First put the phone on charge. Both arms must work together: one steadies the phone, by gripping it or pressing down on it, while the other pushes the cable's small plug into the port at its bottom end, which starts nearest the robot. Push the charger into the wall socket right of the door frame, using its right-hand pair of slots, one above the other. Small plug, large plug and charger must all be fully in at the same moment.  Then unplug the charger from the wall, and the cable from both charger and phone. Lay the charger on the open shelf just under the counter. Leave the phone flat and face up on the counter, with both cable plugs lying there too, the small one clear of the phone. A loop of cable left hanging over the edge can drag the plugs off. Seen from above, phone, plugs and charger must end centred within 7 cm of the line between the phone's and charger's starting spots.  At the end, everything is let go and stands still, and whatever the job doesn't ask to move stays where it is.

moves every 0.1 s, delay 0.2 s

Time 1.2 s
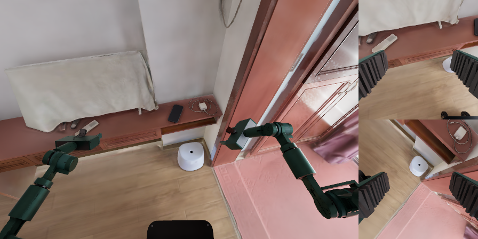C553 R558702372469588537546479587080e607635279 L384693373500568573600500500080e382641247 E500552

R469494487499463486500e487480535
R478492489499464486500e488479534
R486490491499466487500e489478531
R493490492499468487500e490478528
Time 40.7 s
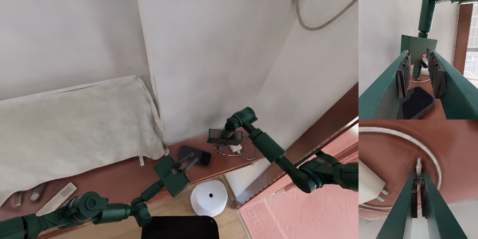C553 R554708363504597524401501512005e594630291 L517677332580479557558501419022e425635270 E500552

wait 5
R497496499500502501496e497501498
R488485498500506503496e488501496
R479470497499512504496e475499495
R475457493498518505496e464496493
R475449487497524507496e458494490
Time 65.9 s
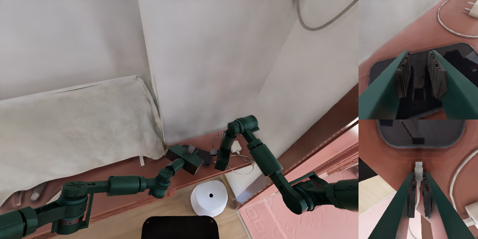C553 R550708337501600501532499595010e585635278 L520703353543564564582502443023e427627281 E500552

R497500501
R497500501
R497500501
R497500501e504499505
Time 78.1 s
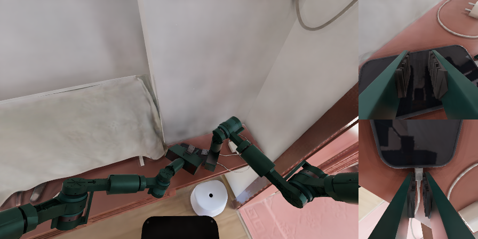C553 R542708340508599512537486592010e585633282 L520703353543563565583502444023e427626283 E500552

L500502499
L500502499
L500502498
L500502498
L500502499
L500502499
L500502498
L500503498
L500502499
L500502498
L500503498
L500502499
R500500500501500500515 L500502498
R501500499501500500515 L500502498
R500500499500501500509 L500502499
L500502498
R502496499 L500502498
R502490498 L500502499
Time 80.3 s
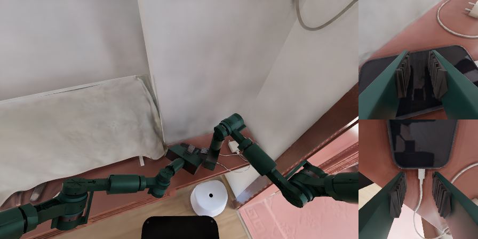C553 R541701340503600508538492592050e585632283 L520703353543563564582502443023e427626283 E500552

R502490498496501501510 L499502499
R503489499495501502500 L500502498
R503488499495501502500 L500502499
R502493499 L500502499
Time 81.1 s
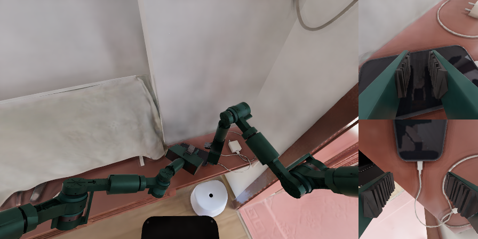C553 R542696339501600500539500592066e585630287 L520703353543563564582502443023e427626283 E500552

L500502499
L500502498
L499502498
L499502499
L500502499
L500502499
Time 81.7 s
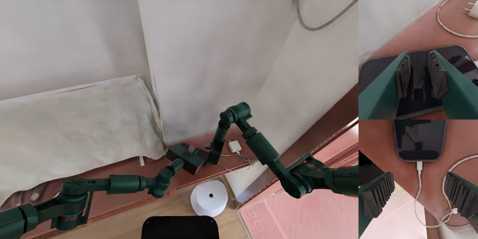C553 R542696339501600500539500592066e585630287 L520703353543563564582502443023e427626283 E500552

L499502499
L499502499
R501501501501502501500e501502497 L500502499
R503503501503507502500e505507491 L499502499
R506505500505514504500e511512483 L499502499
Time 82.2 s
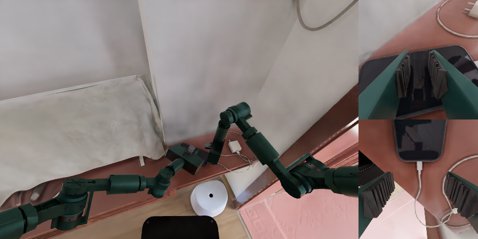C553 R542696339500600500540500592066e586631286 L520703353543563564582502443023e427626283 E500552

R511504500508520506500e516517474 L500502499
R517503499509524507500e519519467 L500502499
R520500500510527509500e521518463 L499502499
R525496498510528509500e522516460 L499502499
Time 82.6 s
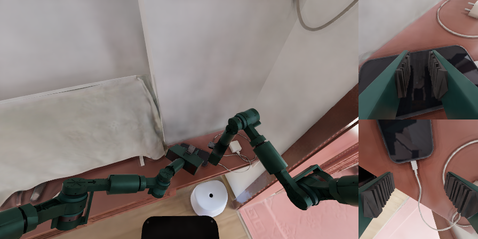C553 R547697340492599514569495572066e593637274 L520703353543563564582502443023e427626283 E500552

R527493496509526509500e521513460 L499502499
R527490495509523508500e521510462 L499502499
R525489495508520507500e518507467 L500503499
R519490496507515505500e514505474 L500502499
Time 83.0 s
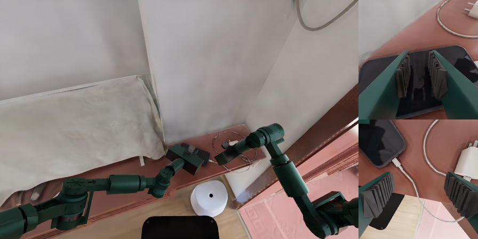C553 R556693339488595530590497544066e600642261 L520703353543563564582502443023e427626283 E500552

R512494497504508503500e509502484 L499502499
R505498498501503501500e503501493 L499502499
L499502499
L499502499
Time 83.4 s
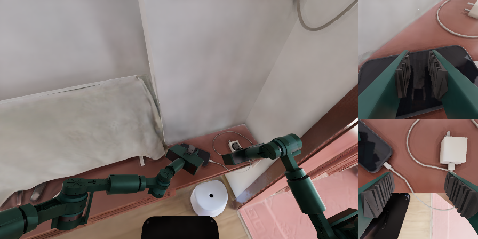C553 R561691338488592538595499531066e604643253 L520703353543563564582502443023e427626283 E500552

L499502499
L499502499
L500502499
L499502499
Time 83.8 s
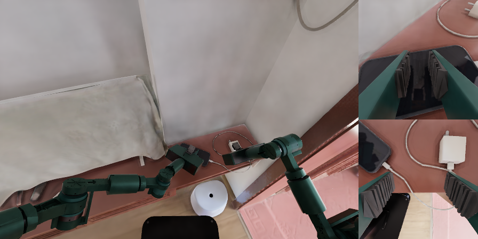C553 R562690338489592538595499530066e604643253 L520703353543563564582502443023e427626283 E500552

L499502499
L499502500
L500502499
L500502499
L499502499
L499502499
L499502499
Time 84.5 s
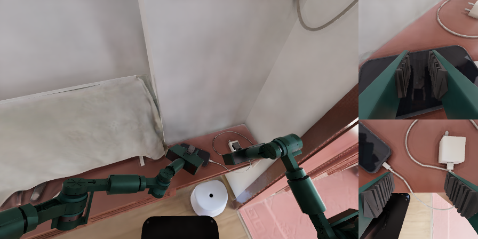C553 R561690338488591539595499530066e605644252 L520703353543563564582502443023e427626283 E500552

R499501503502500501500e502501497 L499502499
R497502511506499504500e505501490 L499502500
R497501518511498506500e508502483 L500502499
R499499522514499507500e510501479 L500502499
R502497522515500507500e510501478 L499502499
R505496517513500505500e508500481 L500502499
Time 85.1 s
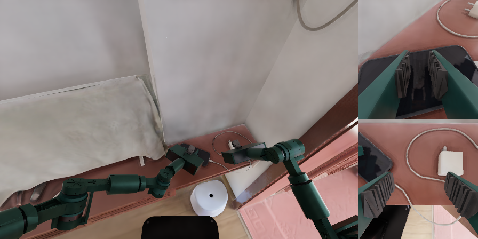C553 R560690346481583552595502532066e607644248 L520703353543563564582502443023e427626283 E500552

R505497509508500503500e505500488 L499502499
R502499503e502500496 L499502499
L499502499
L500502499
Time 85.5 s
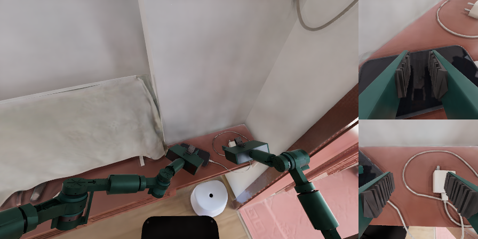C553 R562689351477575562595503532066e610644242 L520703353543563564582502443023e427626283 E500552

L499502499
L500502499
L499502499
L499502499
L499502499
L500502499
L499502499
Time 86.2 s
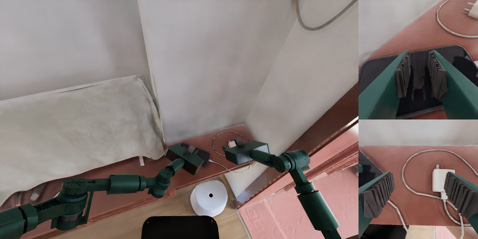C553 R562689351477575562595503532066e610644242 L520703353543563564582502443023e427626283 E500552

L500502498
L500502499
L499502499
L499502499
L499502499
L500502499
R500501501e498500498 L500502499
R501503503502501501500e500500496 L499502499
R504505506505501502500e504500492 L499502499
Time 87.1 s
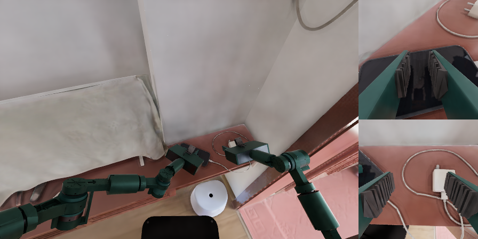C553 R562689351477575562595502533066e610644241 L520703353543563564582502443023e427626283 E500552

R507507507507501502500e505499488 L500502499
R509507508509502502500e506499487 L499502499
R512507508510502502500e507499486 L499502499
R516507507510503502500e507498486 L499502499
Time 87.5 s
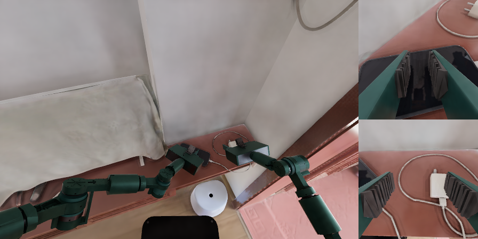C553 R564691354476567570595502531066e612643237 L520703353543563564582502443023e427626283 E500552

R518506505509504501500e506498486 L500502499
R518504503509503500500e506498487 L500502500
R518503502508503500500e505498488 L499502499
R515503500506503501500e504498491 L499502499
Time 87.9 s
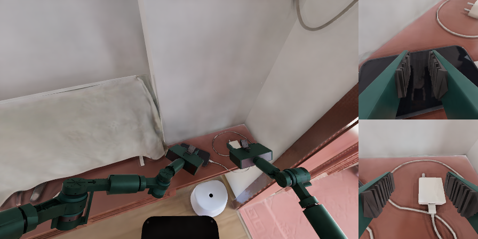C553 R571693357478555580596500527066e614642232 L520703353543563564582502443023e427626283 E500552

R509501500503502500500e502499495 L499502499
R504501500e500500498 L499502499
L499502499
L499502500
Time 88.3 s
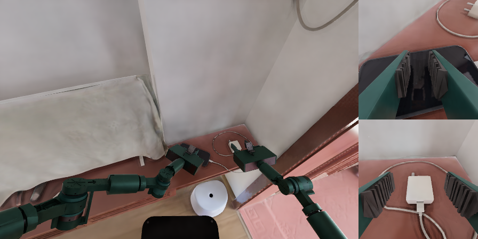C553 R575694356480551584597499524066e616642229 L520703353543563564582502443023e427626283 E500552

L499502500
L499502499
L499502499
L500502499
L499502499
L499502499
L499502500
L499502499
L499502499
L499502499
L499502499
L499502500
R500502500 L499502499
R500503500 L499502499
R500506501 L499502500
R500508502 L499502499
R499506501 L500502499
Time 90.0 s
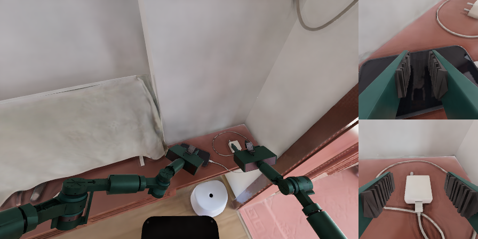C553 R576695357480551584597499523066e616642229 L520703353543563564582502443023e427626283 E500552

R499505501 L499502500
R499506501 L499502499
R500506501 L499502499
R500505501500499500500e506500504 L499502500
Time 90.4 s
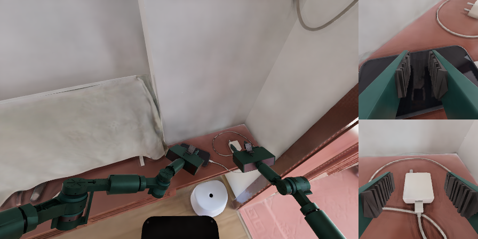C553 R575698357480551584597499523066e616642230 L520703353543563564582502443023e427626283 E500552

R500503501 L499502500
R500503501 L500502499
R499504501 L499502499
R499505501 L499502499
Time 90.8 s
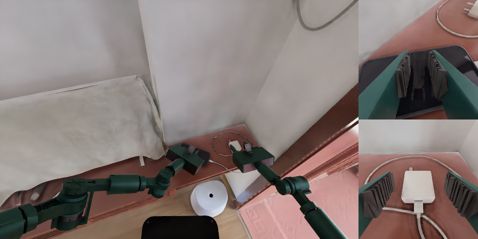C553 R575699358479551584597499524066e617642232 L520703353543563564582502443023e427626283 E500552

R500504501 L499502499
R500504501 L499502499
R500504501 L499502500
R500504501 L499502500
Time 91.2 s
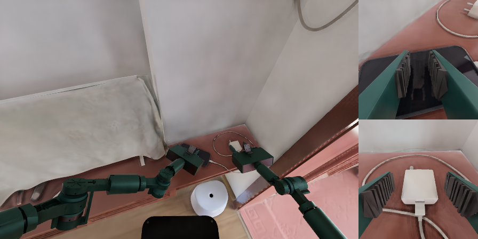C553 R575701358480551584597499524066e617642232 L521703352543563564582501443023e427626283 E500552

R499503501 L499502499
R499504501 L499502499
R500504501 L499502499
R500503501 L499502499
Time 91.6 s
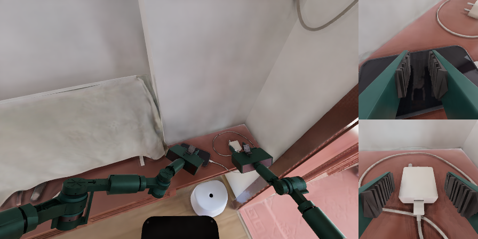C553 R575703358479551584597499524066e617642233 L520703353543563564582502443023e427626283 E500552

R499502501 L499502500
R499501501500500501460 L499502499
R500501500500500501460 L499502499
R500501500500500500460 L499502500
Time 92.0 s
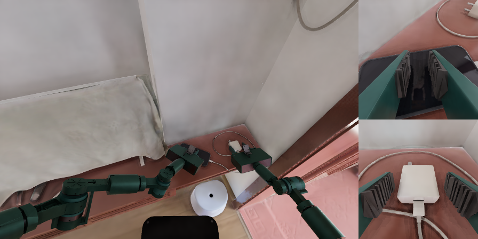C553 R575704359479551584597499525053e617643234 L520703353543563564582502443023e427626283 E500552

R500500500500500500460 L499502499
R500500500500500500460 L499502499
R500501500500500500460 L499502500
L499503499
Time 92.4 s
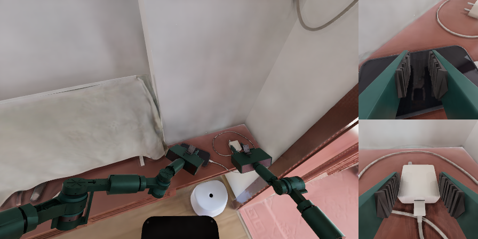C553 R575704359479551584597499525049e618642234 L520703353543563564582502443023e427626283 E500552

L499502499
L499502499
L499502499
L499502499
L499502500
L499502499
L499502499
L499502499
L499502499
L499502499
L499502499
L499502499
R500498500 L499502499
R500496500 L499502500
R500494500 L499502500
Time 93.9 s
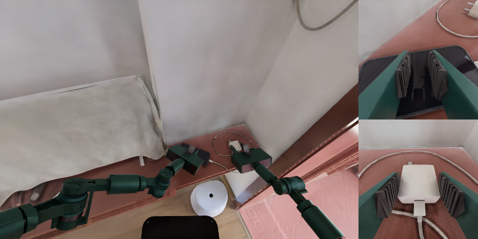C553 R575704359479551583597499525049e618642234 L520703353543563564582502443023e427626283 E500552

R500491500 L499502499
R500489500 L499502499
R500487500 L499502499
R501489500 L499502499
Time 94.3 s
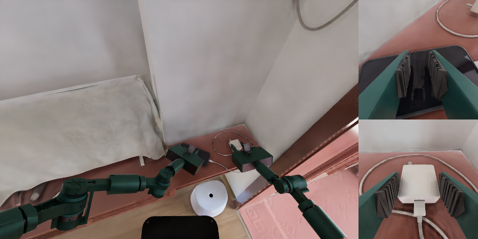C553 R575700359479551583597499525049e618642233 L520703353543563564582502443023e427626283 E500552

R501490500 L499502499
R500493500 L499502499
R500496500 L499502499
L499502499
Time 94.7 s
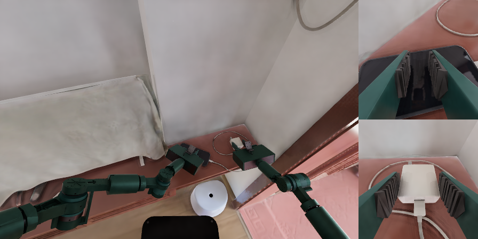C553 R575696359479551583597499525049e617642232 L520703353543563564582502443023e427626283 E500552

L499502500
L499502500
L499502499
L499502499
L499502499
L499502499
L499502499
L499502499
L499502500
L499502499
L499502499
L499502500
R498499500501499500490e502500500 L499502499
R492495498502497502490e510499501 L499502499
R485492495503495505490e521497503 L499502499
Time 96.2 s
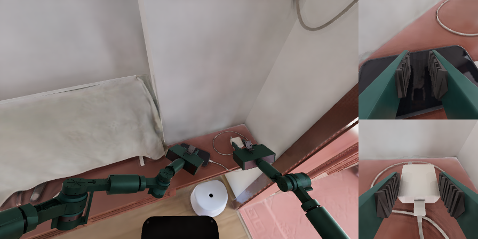C553 R574694359478550584597499526049e620642232 L520703353543563564582502443023e427626283 E500552

R480490490504492507490e530495505 L499502499
R477488483504490509490e539492507 L499502500
R476490474502489511490e546488510 L499502499
R479493464500487512490e552482513 L499502499
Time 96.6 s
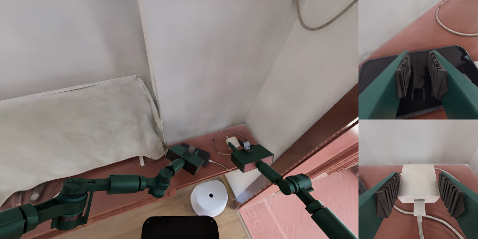C553 R566690355465543583593508536049e630639234 L520703353543563564582502443023e427626283 E500552

R485496454497487513490e556476516 L499502500
R496501446493488513490e558470518 L499502499
R509504440489489513490e560461524 L499502499
R526507438484493513490e559454527 L499502500
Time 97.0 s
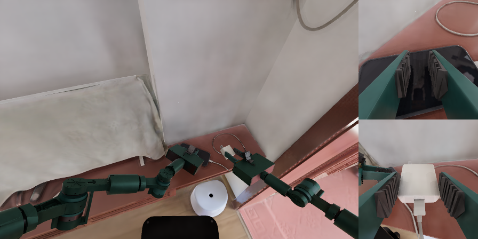C553 R560687332439536571579532552049e656626242 L520703353543563564582502443023e427626283 E500552

R542509439483495510490e553448528 L499502499
R558509442480499507490e548442531 L499502499
R572505449480503503490e542437533 L499502499
R584501458480506500490e534434534 L499502499
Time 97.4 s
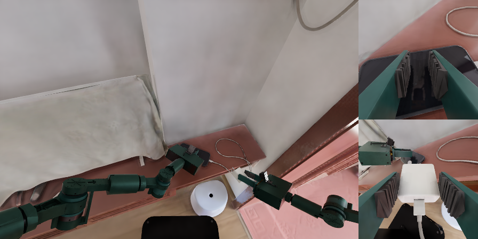C553 R576690309430542558571554545049e675607253 L520703353543563564582502443023e427626283 E500552

R594495467481509497490e525432534 L499502500
R598489476484512494490e517433533 L499502499
R600481485487514491490e509435532 L500502499
R597474492490514489490e502439530 L499502500
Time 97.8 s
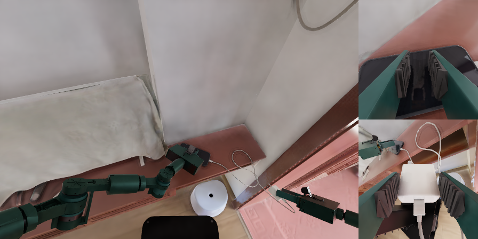C553 R614687294440559553577562518049e687580267 L520703353543563564582502443023e427626283 E500552

R591468497493513489490e497444527 L499502499
R582465501496512489490e493451523 L499502499
R570465504498510489490e491459520 L499502499
R555468505499508491490e491467516 L499502499
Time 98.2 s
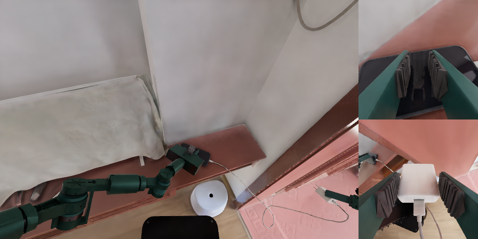C553 R653674294461573556586550495049e687556278 L520703353543563564582501443023e427626283 E500552

R539474505500505493490e492477511 L499502500
R522485503500503496490e495487506 L499502500
R508495501e498496502 L499502499
L499502499
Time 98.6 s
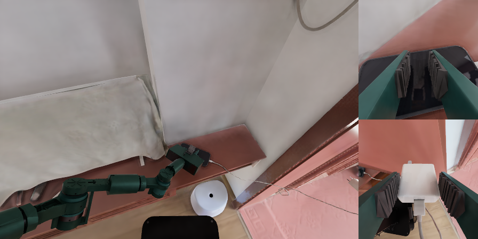C553 R671663295474577558591540487049e684545284 L520703353543563564582502443023e427626283 E500552

L499502499
L499502499
L499502500
L499502499
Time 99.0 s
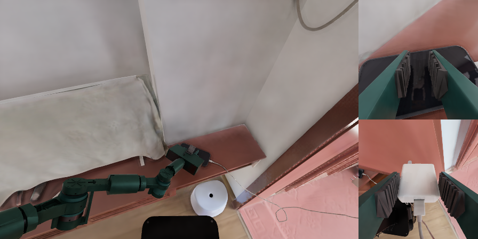C553 R671663294474577558590540486049e684544284 L520703353543563564582502443023e427626283 E500552

L499502499
L499502500
L499502499
L499502499
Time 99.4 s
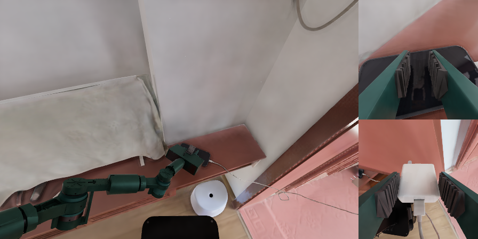C553 R671663294474577558590540486049e684544284 L520703353543563564582502443023e427626283 E500552

L499502500
L499502499
L499502499
L499502499
